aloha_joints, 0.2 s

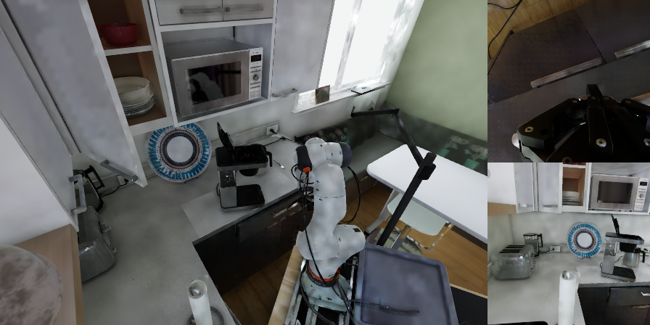R joints -54 27 -12 -134 91 164 -99, 181 -485 90, 31 -21 -93, 77 62 12, 0. Camera 72 612 1208, 35 -72 -60, -90 -44 0
[-0.944, 0.472, -0.202, -2.336, 1.588, 2.859, -1.730, 0.00]

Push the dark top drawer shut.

[-0.951, 0.491, -0.182, -2.272, 1.637, 2.814, -1.774, 0.00]
